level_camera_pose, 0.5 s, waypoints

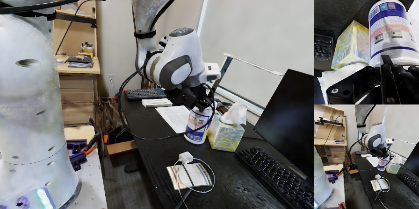R 228 274 581, 47 82 33, -58 1 82, 1. Camera 472, 6 43 90, 99 -13 0
R557568395547582533442501582001

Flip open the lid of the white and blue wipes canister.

R557554396546583532443500582000
